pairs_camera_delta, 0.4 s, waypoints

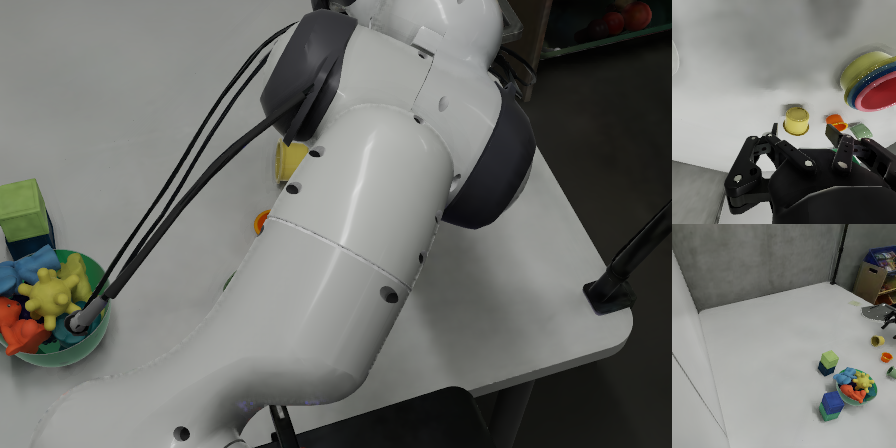R -21 -118 1405, -52 54 66, 7 80 -59, 84. Camera 1152, 0 -58 -81

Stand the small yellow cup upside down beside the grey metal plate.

position x=-9 y=+6 z=+6 rotation rx=+0.3 ry=-1.3 rz=+0.2 grip=+1
